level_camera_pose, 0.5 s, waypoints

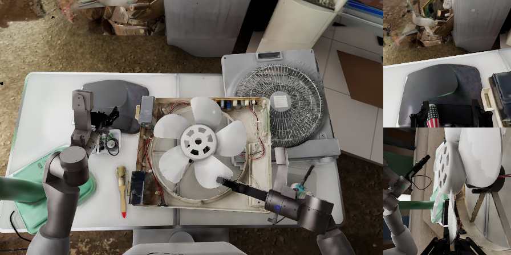R 112 778 83, -86 36 35, 40 91 6, 6. L -255 810 313, 6 58 81, 99 4 -10, 70. Camera 979, 4 95 30, 100 -4 0
R528695271414536535540591506006 L436702328506558581599504490070

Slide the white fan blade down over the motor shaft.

R526694269412534534538592508000
